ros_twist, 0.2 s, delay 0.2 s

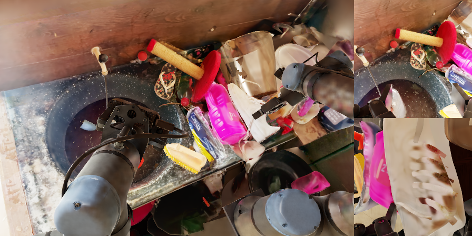R 302 -462 264, -1 61 -79, 8 -79 -61, 70. L 348 -13 466, 63 -54 -56, -65 -76 0, 77. Camera 105 131 982, 35 -37 -86, -42 -88 21

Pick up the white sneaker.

right_twist: {linear: {x: 0.002, y: 0.001, z: 0.031}, angular: {x: 0.02, y: 0.00, z: 0.00}}
right_gripper: {position: 0.042}
left_twist: {linear: {x: 0.000, y: 0.000, z: 0.000}, angular: {x: 0.00, y: 0.00, z: 0.00}}
left_gripper: {position: 0.078}
